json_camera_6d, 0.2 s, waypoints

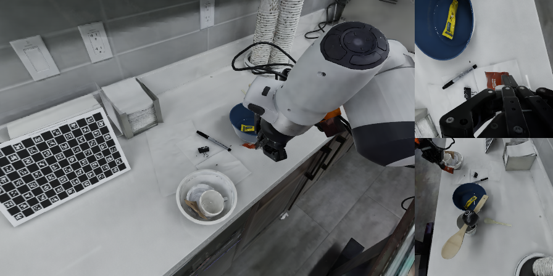R 134 18 569, -10 36 93, 31 90 -32, 3. Camera 570, 1 -68 -73
{"arm": {"position": [0.134, 0.018, 0.569], "rotation": [0.947, -0.252, 0.199, 0.305, 0.898, -0.316], "gripper": 0.003}}

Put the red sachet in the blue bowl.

{"arm": {"position": [0.149, -0.012, 0.602], "rotation": [0.968, -0.185, 0.173, 0.230, 0.926, -0.301], "gripper": 0.000}}
